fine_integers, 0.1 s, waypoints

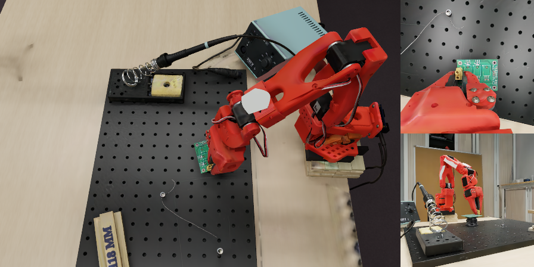R 194 66 48, 25 9 -96, 27 -96 -2, 9. Camera 192 279 573, 4 -45 -89, -100 -6 -2
19363,6615,4759,-30325,-4211,-4056,858

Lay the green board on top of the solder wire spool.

19299,6649,4729,-30322,-4226,-4055,2158
